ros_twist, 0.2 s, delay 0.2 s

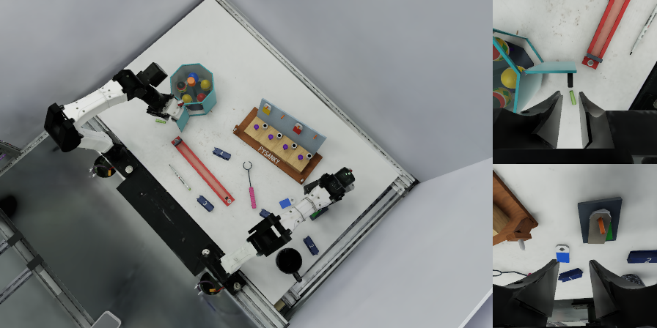R 415 -353 84, 7 2 -100, -33 -94 -4, 42. L 248 229 149, 17 -53 -83, -94 -34 3, 25. Camera 116 -321 1487, 15 16 -98, 72 -70 0

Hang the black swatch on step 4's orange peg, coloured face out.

right_twist: {linear: {x: 0.041, y: -0.044, z: 0.009}, angular: {x: -0.03, y: -0.02, z: 0.02}}
right_gripper: {position: 0.042}
left_twist: {linear: {x: 0.000, y: 0.000, z: 0.000}, angular: {x: 0.00, y: 0.00, z: 0.00}}
left_gripper: {position: 0.026}
